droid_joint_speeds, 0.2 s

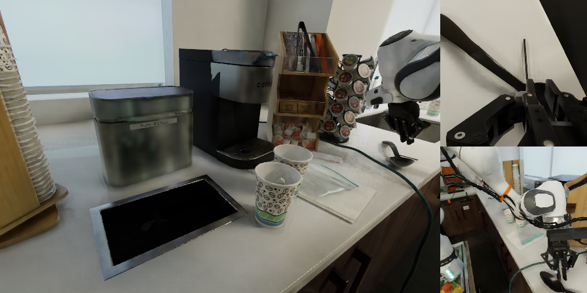R joints -12 13 -23 -123 -39 134 -72, 428 -402 89, -22 -49 -84, -92 40 0, 18. Camera 257 490 321, 73 -54 -41, -57 -82 5

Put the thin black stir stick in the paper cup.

[0.03, 0.01, -0.03, 0.01, 0.01, 0.00, -0.01, 0.79]
